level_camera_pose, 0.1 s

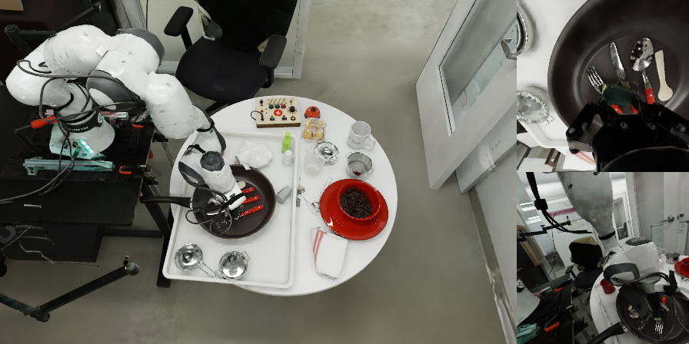R -92 1249 591, 13 99 -1, 11 0 99, 57. Camera 1284, 0 85 52, 100 0 0
R477812398513599499511500599057

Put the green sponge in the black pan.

R476811398513599499511499599040
